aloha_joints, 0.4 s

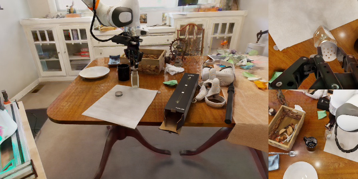R joints 11 36 -6 -97 6 134 -4, 678 74 143, 0 0 -100, -11 99 0, 33. Camera 135 -682 470, 51 72 -46, 80 -60 -4
[0.195, 0.620, -0.098, -1.690, 0.100, 2.344, -0.064, 0.37]

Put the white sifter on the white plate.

[0.200, 0.608, -0.101, -1.708, 0.094, 2.348, -0.061, 0.33]
